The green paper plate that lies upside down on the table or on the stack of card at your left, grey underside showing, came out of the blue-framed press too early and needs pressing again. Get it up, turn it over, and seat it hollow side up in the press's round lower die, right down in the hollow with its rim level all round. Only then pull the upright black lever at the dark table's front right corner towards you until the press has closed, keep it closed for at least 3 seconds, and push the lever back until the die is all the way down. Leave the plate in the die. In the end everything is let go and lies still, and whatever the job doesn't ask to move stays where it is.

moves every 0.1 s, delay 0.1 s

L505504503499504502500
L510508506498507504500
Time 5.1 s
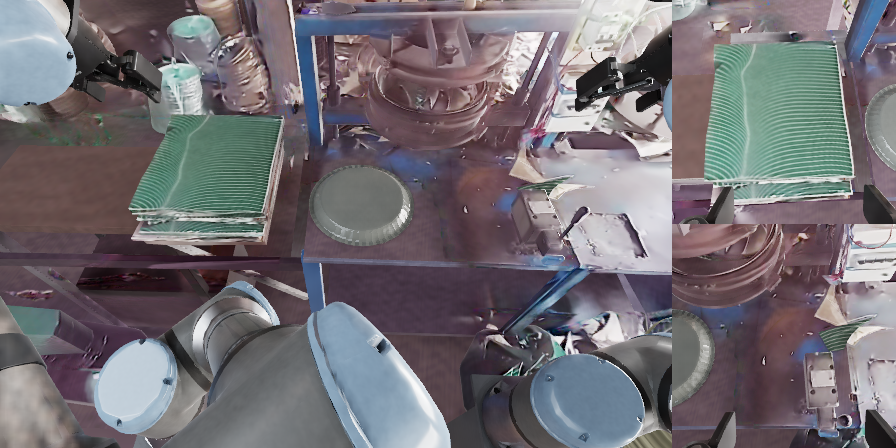C554 R600589366503589546600500494088 L418586375504588548600500491088

L525519514496517509500
L538529521494526513500
L550539528492534518500
L558545533491539521500
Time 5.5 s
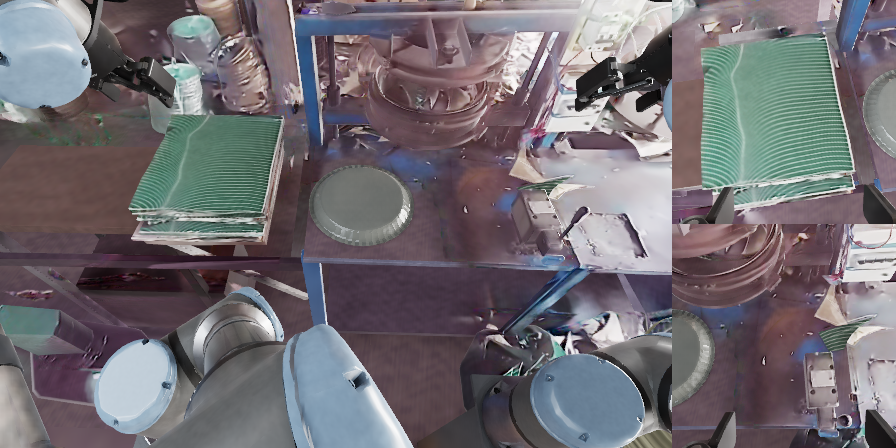C554 R600589366503589546600500494088 L423589378504589545598506479088

L563549536490543522500
L566550537490544523500
L567551537489545524500
L568552537489546524500
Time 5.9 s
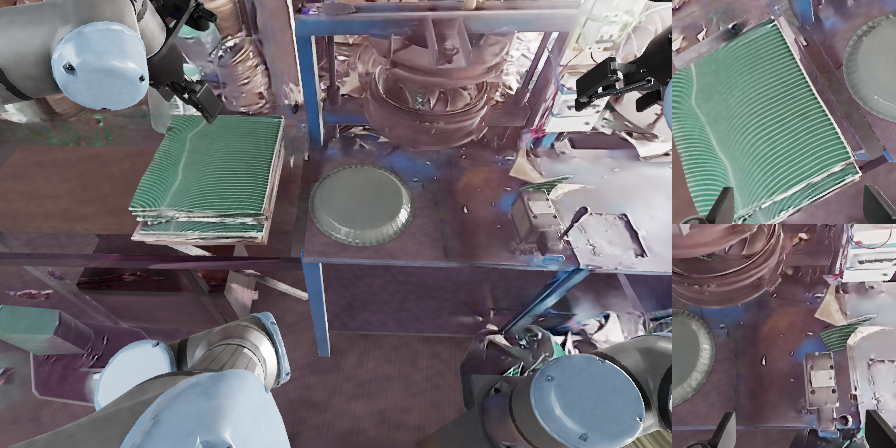C554 R600589366503589546600500494088 L437600386502593536583519447088

L568551538489546524500
L568551538489546524500
L568551538490546524500
L568551538490546524500
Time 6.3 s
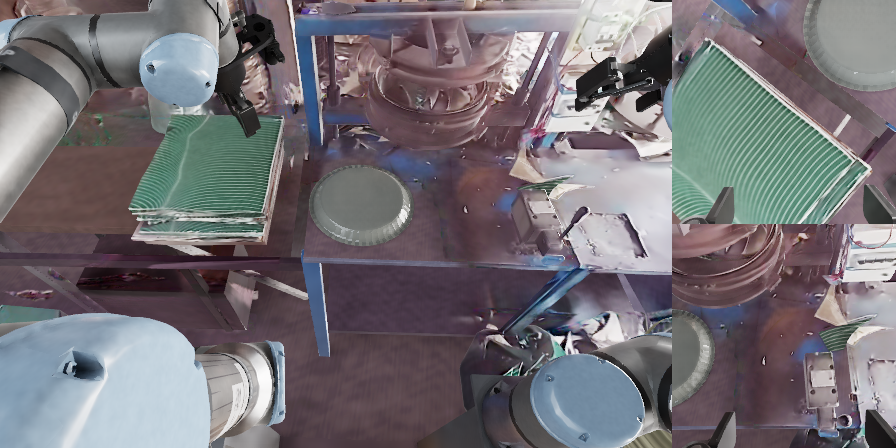C554 R600589366503589546600500494088 L453613394495596528552527419088

L568551538490546524500
L568551538489546524500
L568551539489546524500
L568551539489546524500
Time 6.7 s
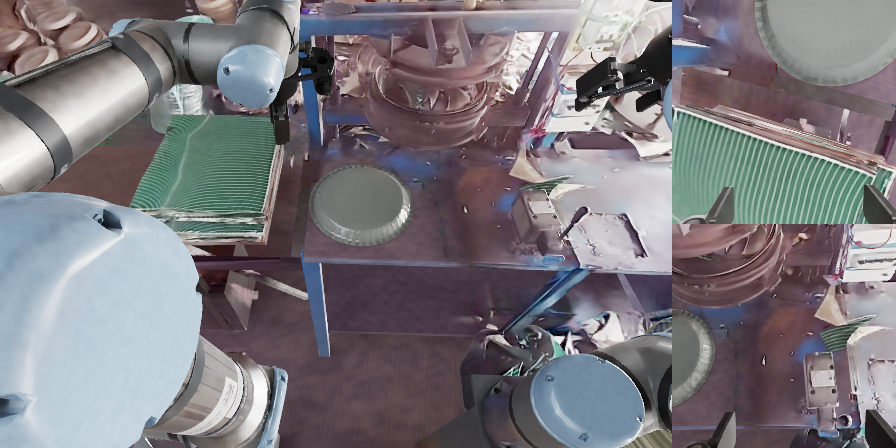C554 R600589366503589546600500494088 L469625403485596524512526404088

L567554540489546524500
L566557540489546524500
L557564540490542522500
L548571540491539520500
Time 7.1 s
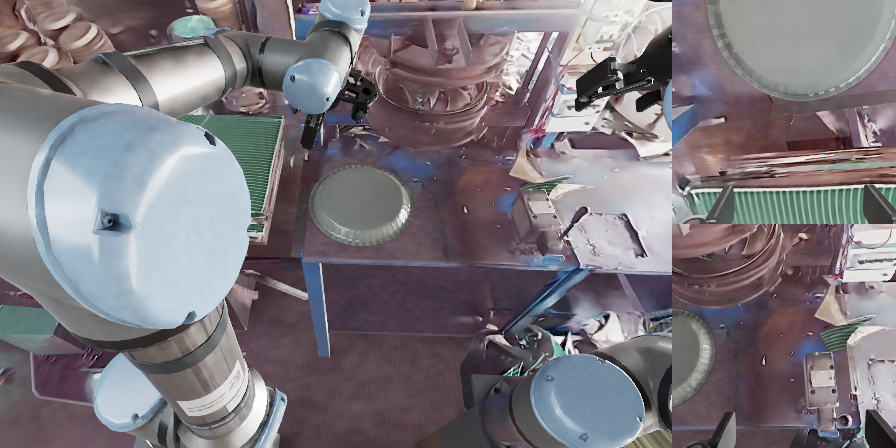C554 R600589366503589546600500494088 L485638413475594523471515406088

L530577538493531516500
L515582535494524513500
L499583531496516509500
L488583528498510505500
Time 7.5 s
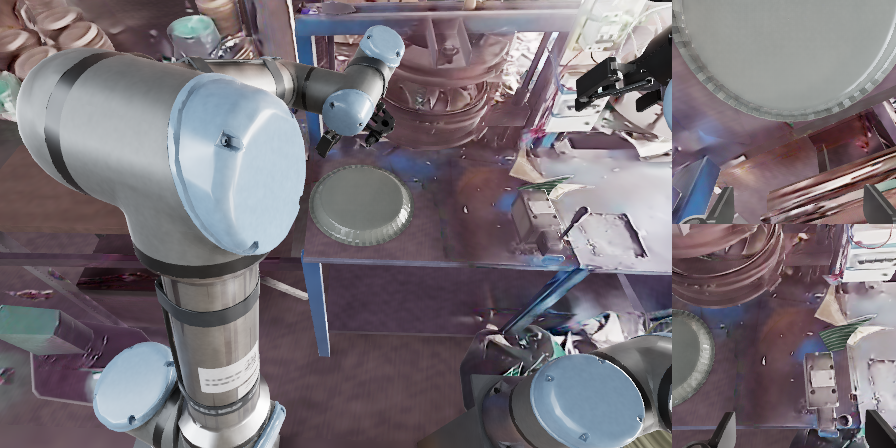C554 R600589366503589546600500494088 L494655422468591525444503417088

L480582524499506503500
L475580522499503501500
L478566518
L481553514
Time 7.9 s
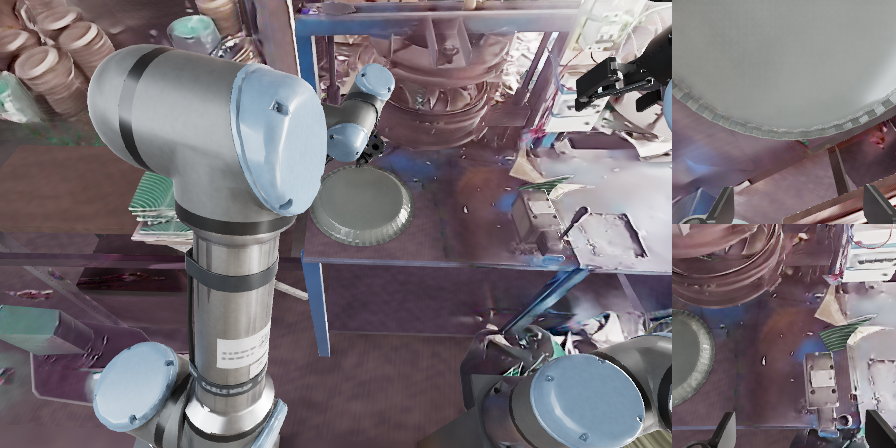C554 R600589366503589546600500494088 L490675428467591526439500421088

L487536509
L492522505
L496513502
L498507501
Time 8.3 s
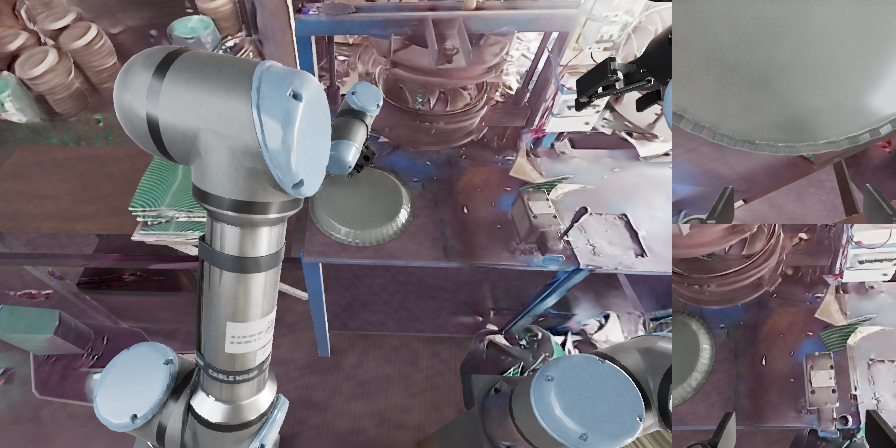C554 R600589366503589546600500494088 L487684431467591526439500421088

L499504500
L500502500
hold
hold
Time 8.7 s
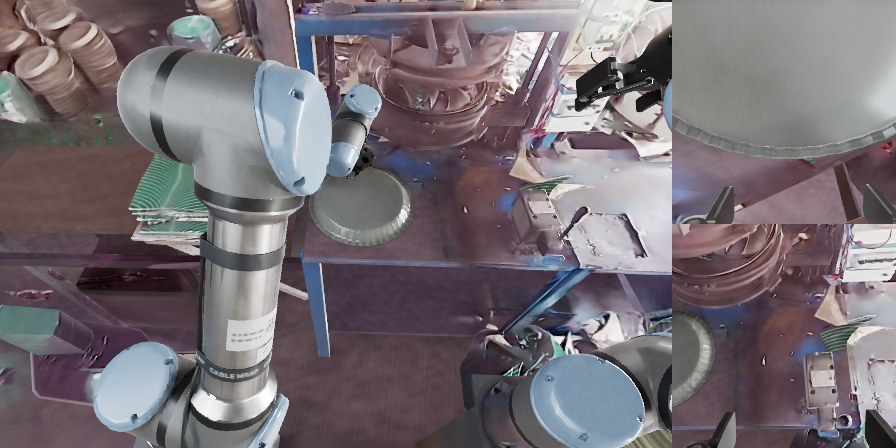C554 R600589366503589546600500494088 L486686431467591526439500421088

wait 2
L499503501
L497507502
L496519504
L494529505
L506527496
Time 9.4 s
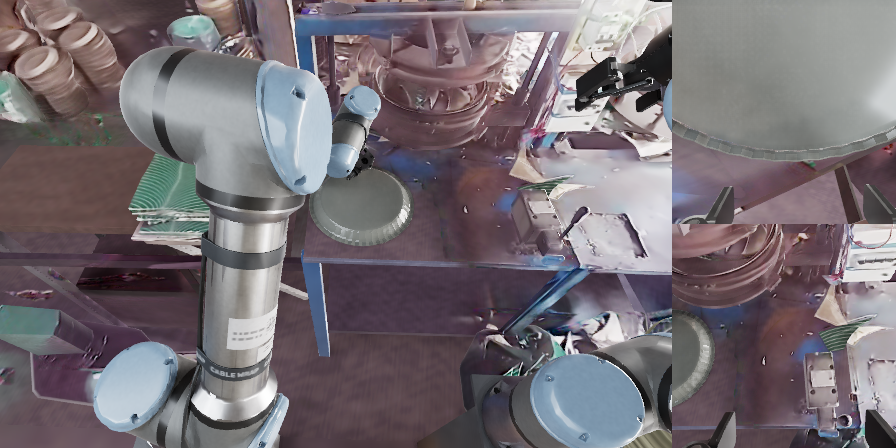C554 R600589366503589546600500494088 L486688432467591526439500421088

L518521487
L529513478
L537507472
L541504469
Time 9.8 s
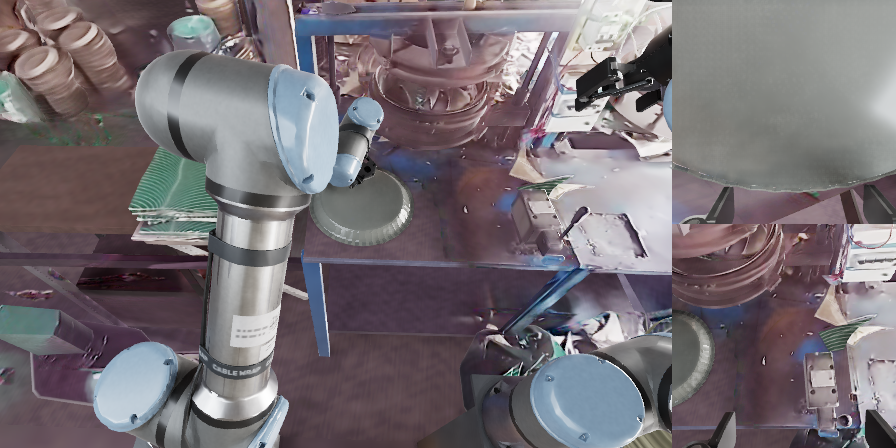C554 R600589366503589546600500494088 L489693430467591526439500421088

L542502467
L543501466
L544499466
L544498466
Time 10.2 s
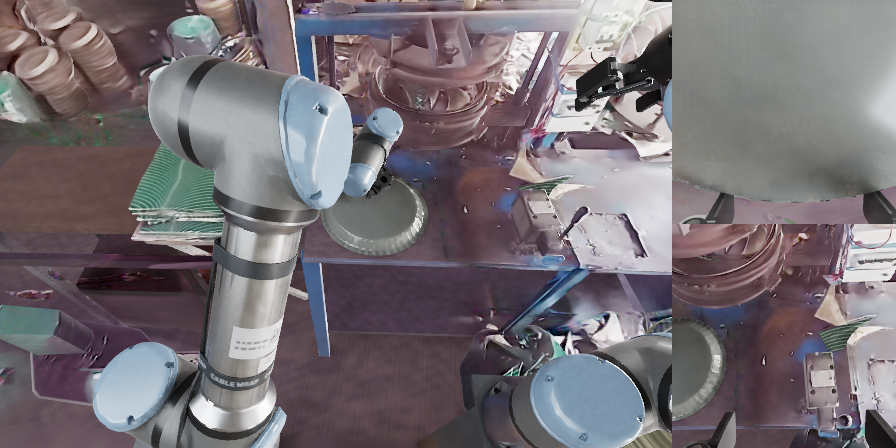C554 R600589366503589546600500494088 L499694422467591525439500421088

L544498466
L545498467
L545497468
L544497468
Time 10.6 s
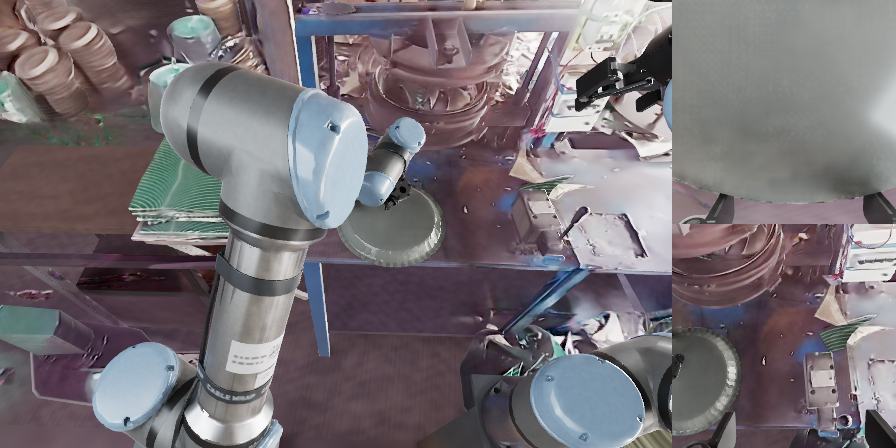C554 R600589366503589546600500494088 L509695413467591525439499421088

L543497469
L535498474
L528499479
L518493487
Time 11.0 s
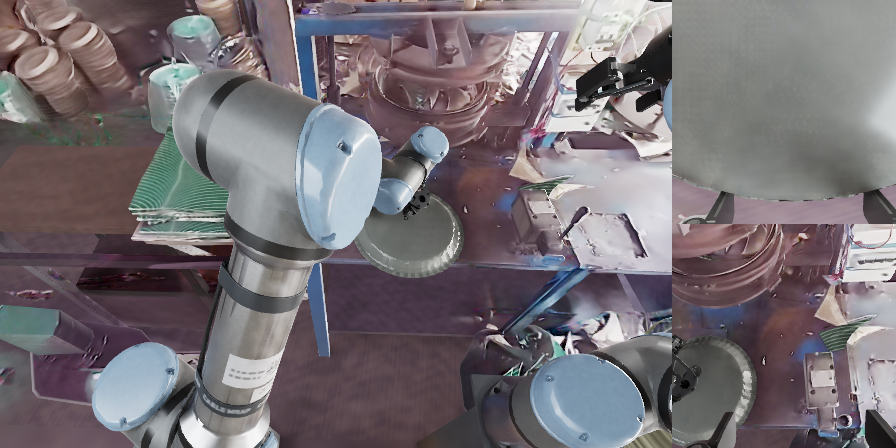C554 R600589366503589546600500494088 L519694406467591525439500421088

L510486493
L503467497
L498448500501500499500
L498438485506501491491
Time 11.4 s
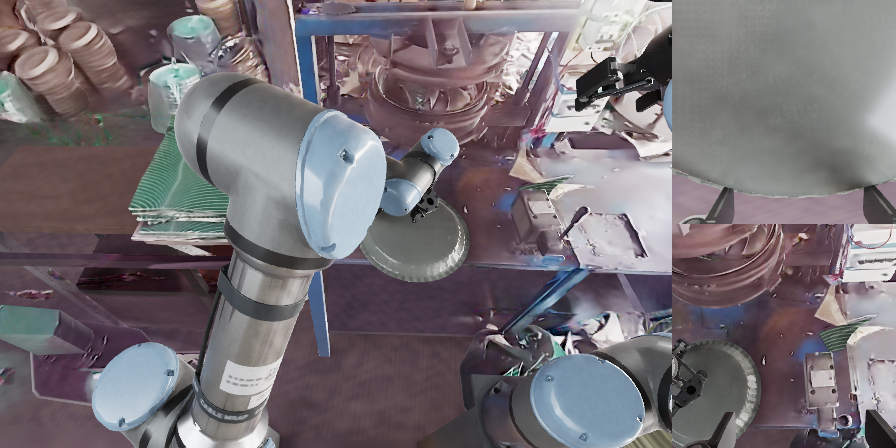C554 R600589366503589546600500494088 L522693403467591525439499421088

L499434469510502483491
L502442449515503475481
L505451435519504469481
L507459426521505465475
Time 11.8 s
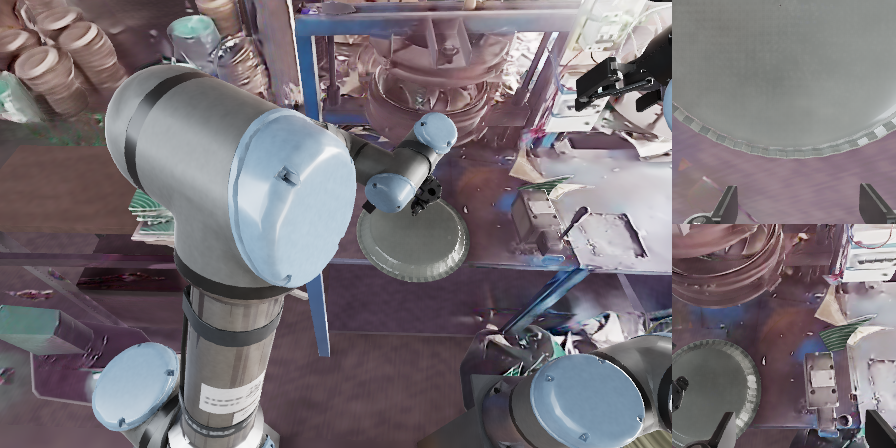C554 R600589366503589546600500494088 L522677397478592532438512422081

L508464420522505463479
L508468418522506462475
L508469417523506462480
L507477422524506463478
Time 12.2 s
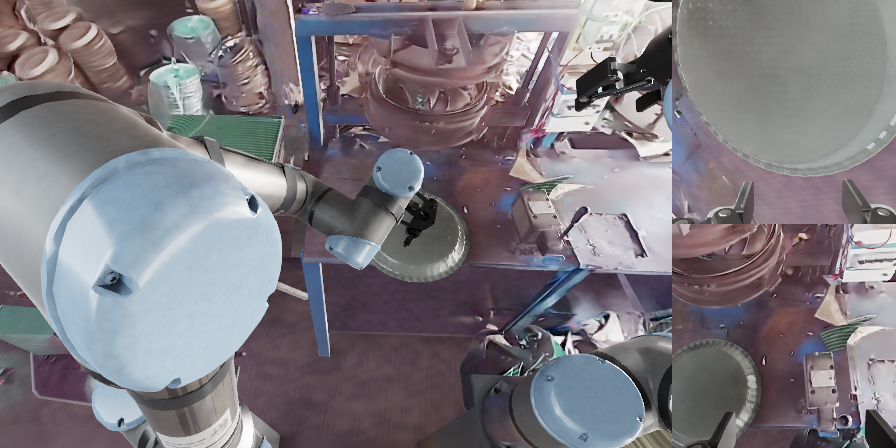C554 R600589366503589546600500494088 L524668379507588548444543429061

L505484426525505464483
L503498435527505466484
L502508444526504470489
L500511457522503476492
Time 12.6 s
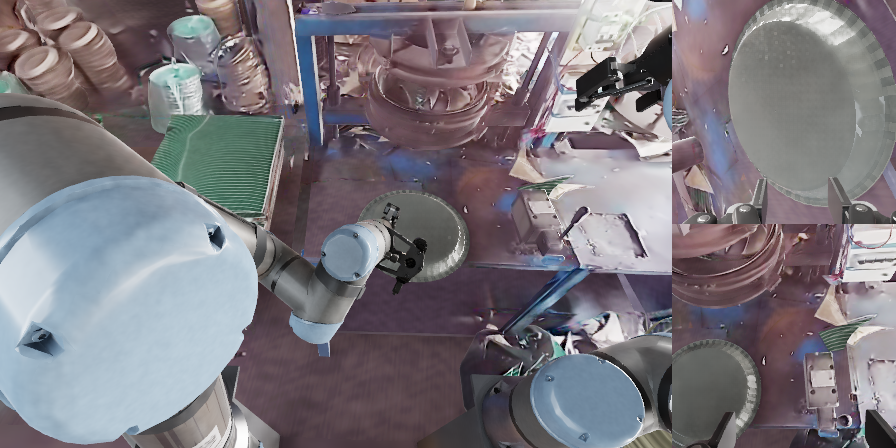C554 R600589366503589546600500494088 L525665362533571563458570443044

L498521464523503478494
L497520473519502483500
L495530475522501482500
L494542478526501481500
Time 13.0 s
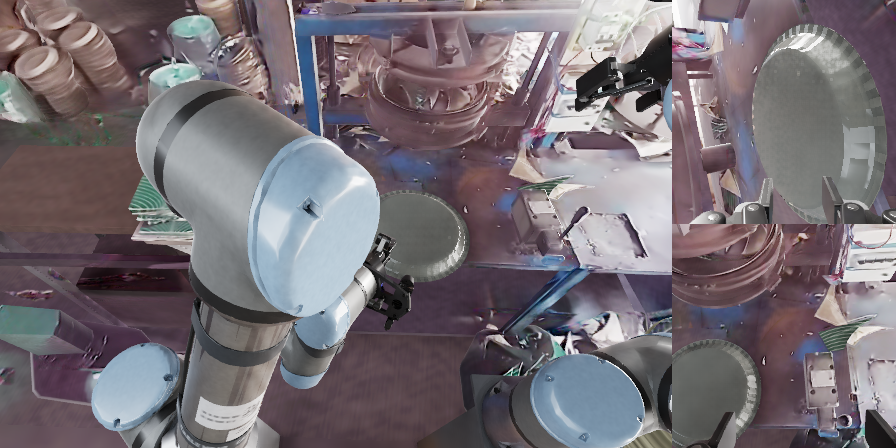C554 R600589366503589546600500494088 L526669354546552572471585457037

L494554480529501480500
L493561481532500479500
L491567480533500479500
L489559481528500482500
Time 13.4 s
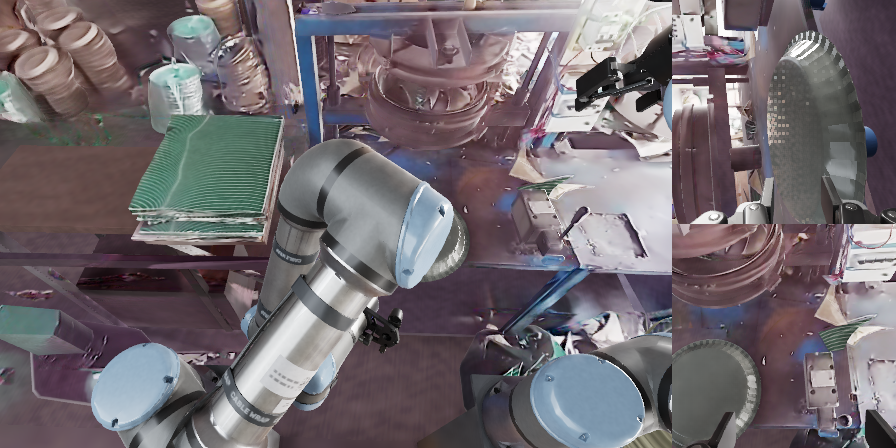C554 R600589366503589546600500494088 L526680351552528581485596477036

L489549483523500485500
L491533488515500490500
L494520492509500494500
L496511496505500497500
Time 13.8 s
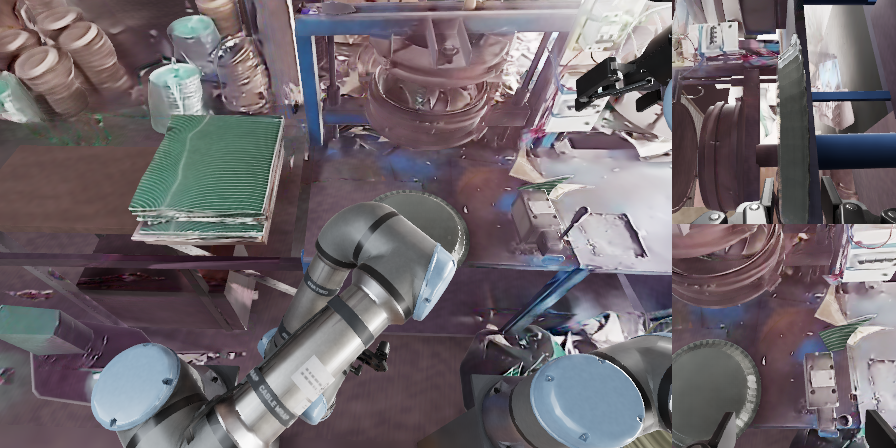C554 R600589366503589546600500494088 L524692347555504584498600497036

L498505498
L499502499
hold
hold
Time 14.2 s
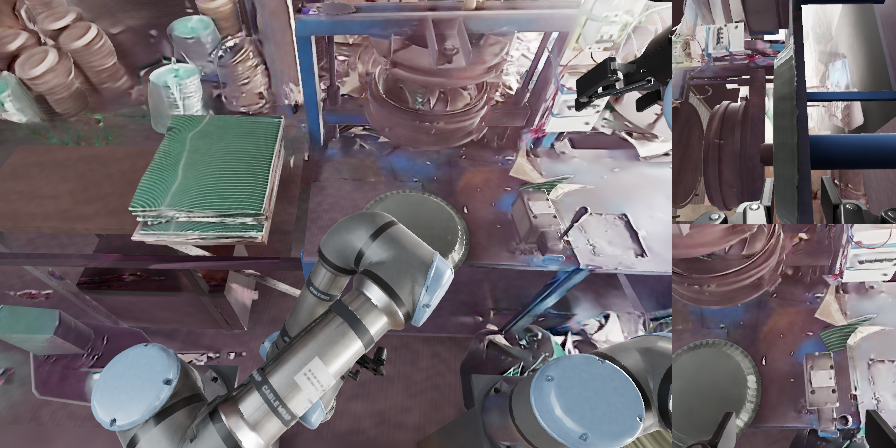C554 R600589366503589546600500494088 L523694346555500584500600500036

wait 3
L501500503
L502500505
L505500513500500500494
L508500520500500500494
L510499525500500500490
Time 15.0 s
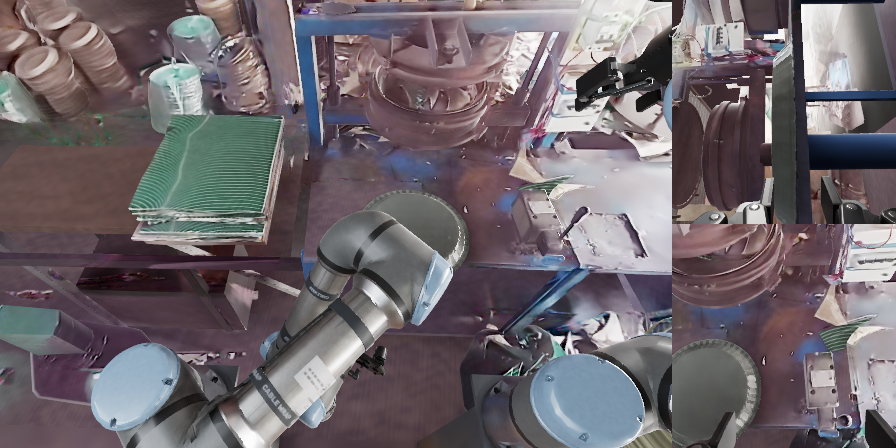C554 R600589366503589546600500494088 L523695347555500584500600500036

L512499529500500500490
L510499525500500500491
L509499521500500500494
L506499515500500500472
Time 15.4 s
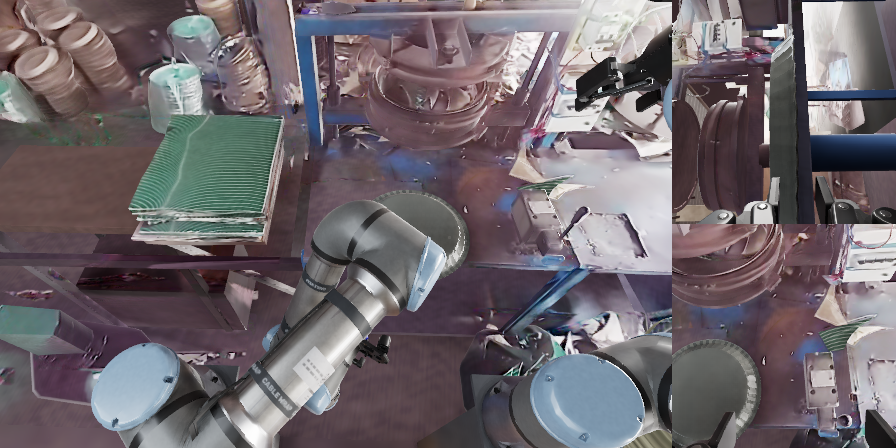C554 R600589366503589546600500494088 L526695353555500584500600500027

L504499509500500499474
L502499505500500499475
L501499503500500499476
L501499502500500500485
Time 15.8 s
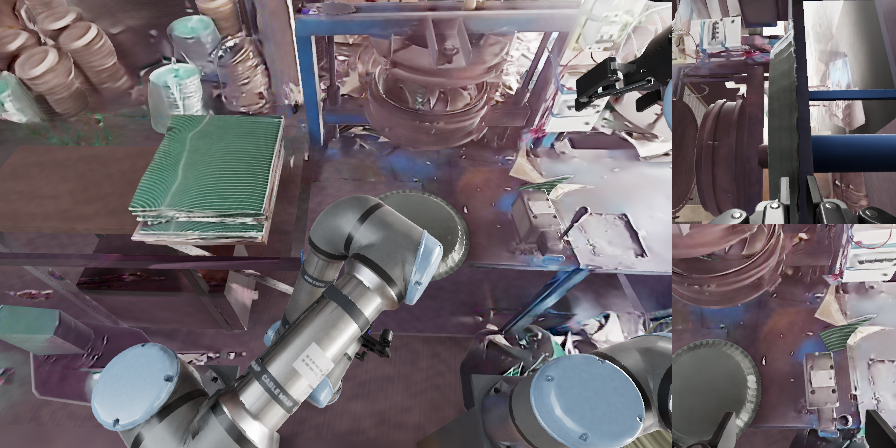C554 R600589366503589546600500494088 L527695355555500584500600500009

L501499502
hold
hold
hold
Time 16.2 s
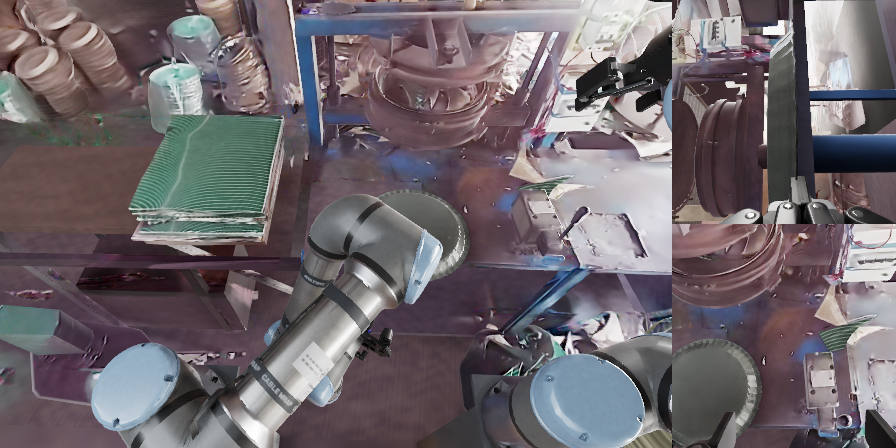C554 R600589366503589546600500494088 L527695356555500584500600500002

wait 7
L500494500
L500488500
L500470502
L500455505
L500442506
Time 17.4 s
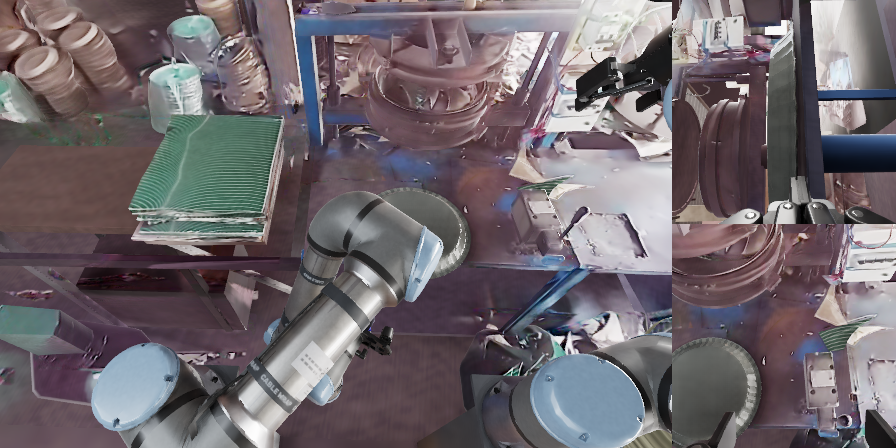C554 R600589366503589546600500494088 L527691356555500584500600500002

L500434507
L500441506
L500451505
L500467504
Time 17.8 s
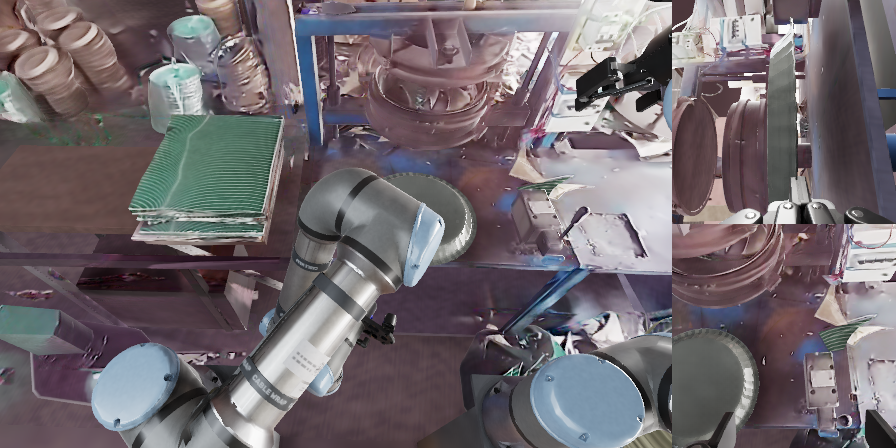C554 R600589366503589546600500494088 L527677358555500584500600500002

L500480502
L500489501
L500495501
L500498501
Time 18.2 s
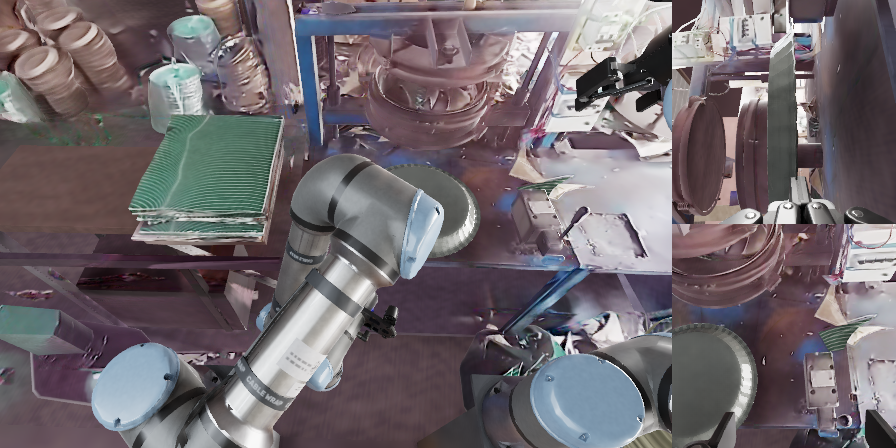C554 R600589366503589546600500494088 L527671358555500584500600500002

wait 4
L502496500498500496498
L505492500495500492498
L511480499488500481498
L517469499482500471498
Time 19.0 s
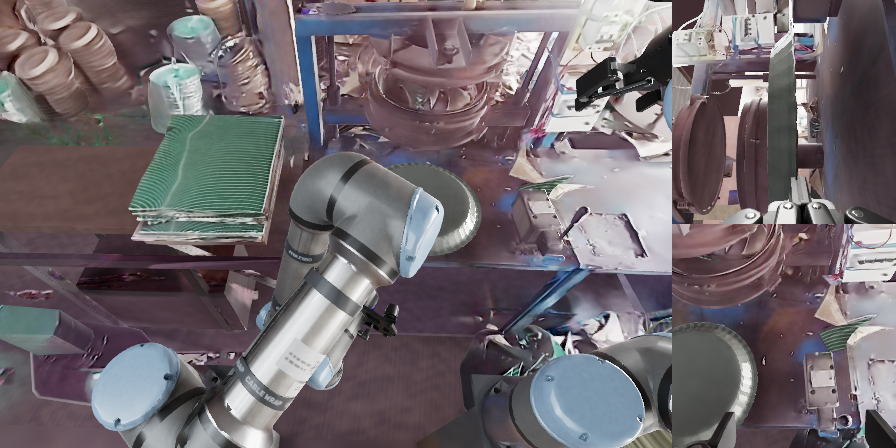C554 R600589366503589546600500494088 L528670359555500584502600498002

L523460498476500462498
L527453498472500456498
L528450498470500452498
L527449498469500450498
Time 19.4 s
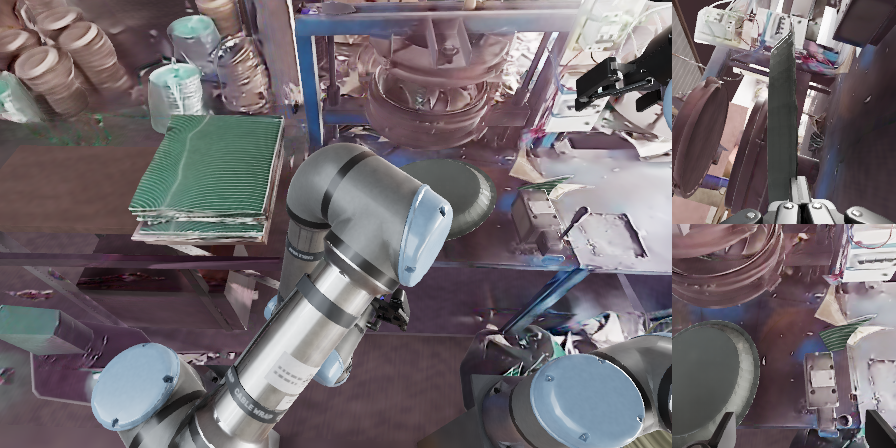C554 R600589366503589546600500494088 L533661358555500584530593480002

L522454498468500449498
L517458498468500448498
L510465499468499448498
L505471499468499448498
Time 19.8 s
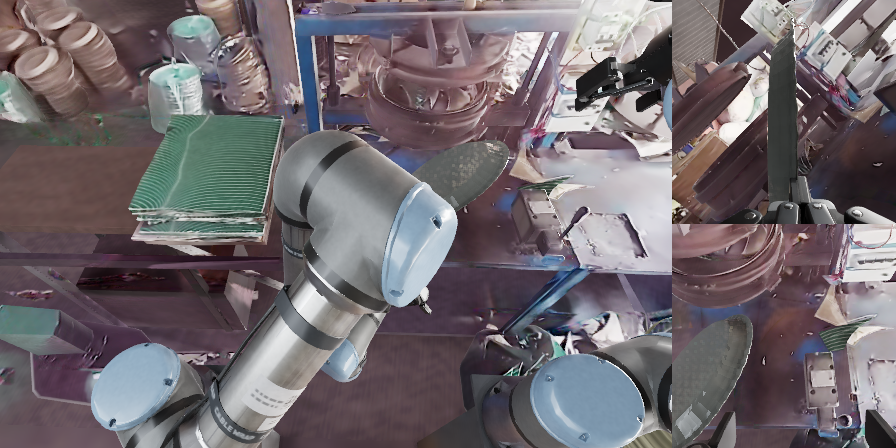C554 R600589366503589546600500494088 L538650358555500584564565458002

L501475499469499448498
L498478499469499448498
L497479499469499448498
L496480499469499448498
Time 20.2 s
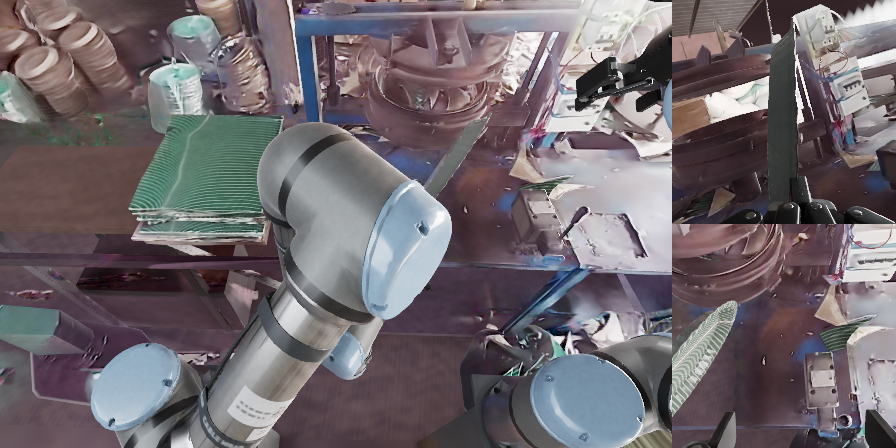C554 R600589366503589546600500494088 L539643358554499584583519447002

L496480499469499448498
L496481499469500448498
L496481499468500448498
L496481499468500448498
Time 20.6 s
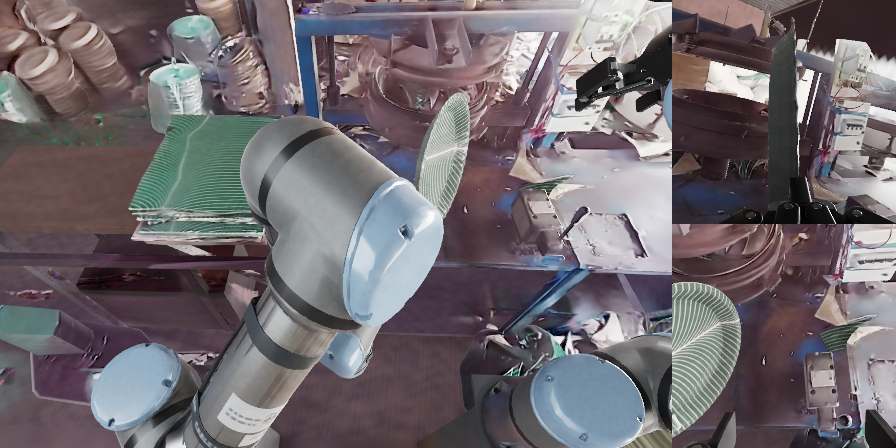C554 R600589366503589546600500494088 L538639358553499585581469450002

L495480499468499448498
L495480499468499448498
L497481507469498448498
L498482513469498448498
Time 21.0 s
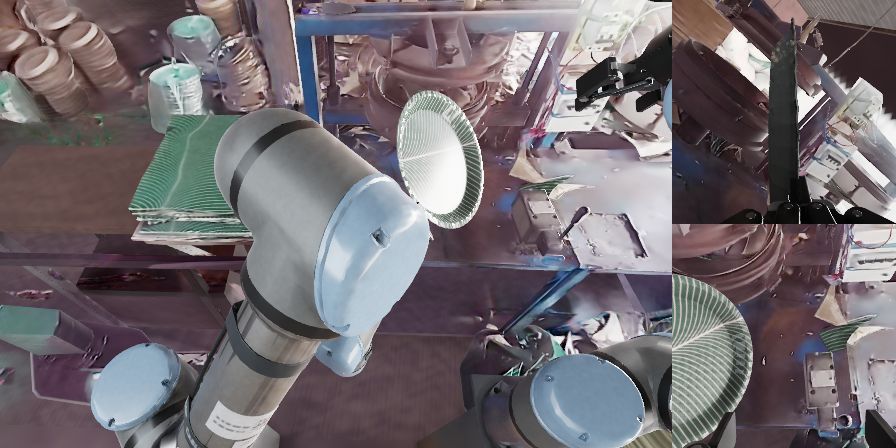C554 R600589366503589546600500494088 L537634358552500585558427464002

L503485534471496449498
L506487552473495450498
L510491569478493459498
L512494581484493469498
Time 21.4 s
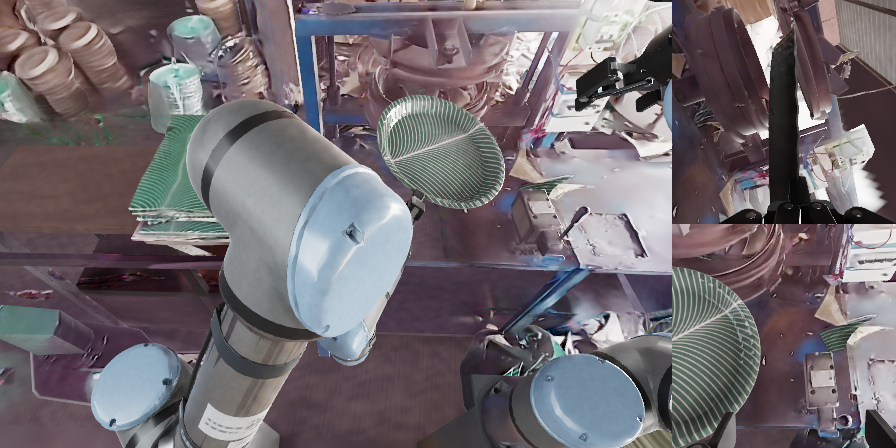C554 R600589366503589546600500494088 L537631362550500587526405485002

L514497587490493480498
L515500591494493488498
L515502592497493494498
L515503592498493497498
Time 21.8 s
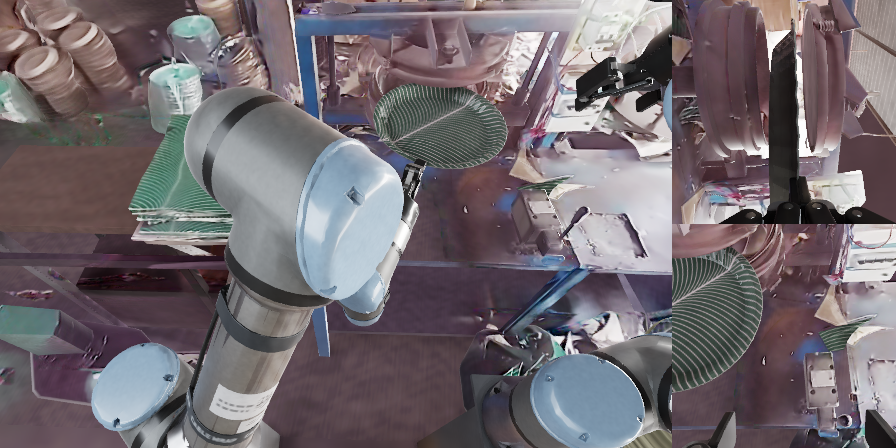C554 R600589366503589546600500494088 L541629384544500590502400499002

L515503592499493499498
L515504592500493500498
L516504592500493500498
L516504592500493500498
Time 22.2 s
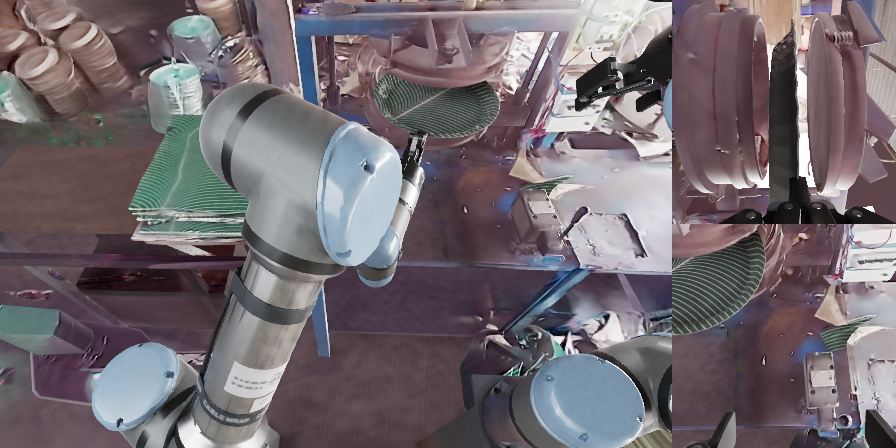C554 R600589366503589546600500494088 L545629406539500592500400500002

L515504590500494500498
L515504588500494500498
L512504574500495500498
L510503559500496500498
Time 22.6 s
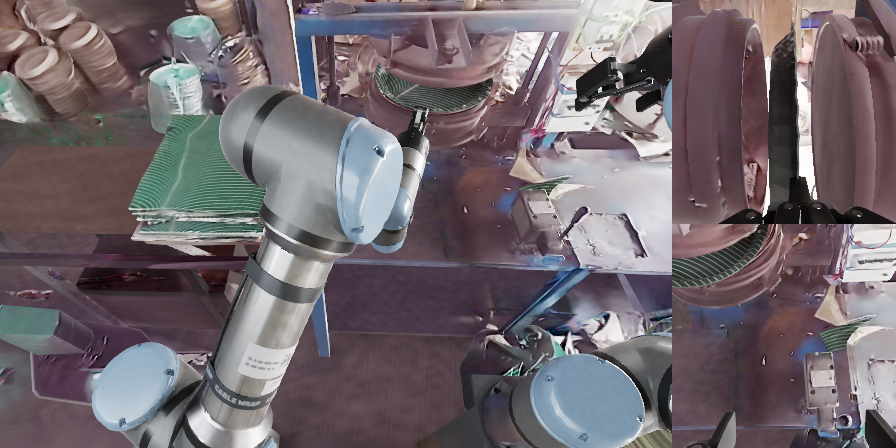C554 R600589366503589546600500494088 L549630428534500594500400500002

L506503539
L504503524
L502503513
L501503506
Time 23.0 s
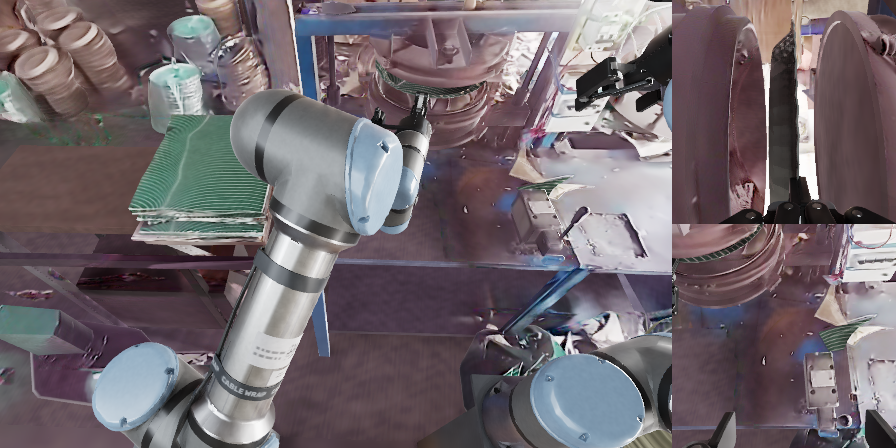C554 R600589366503589546600500494088 L551630439532499595500400500002

L501503503
L500503502
L500503501
L500502500
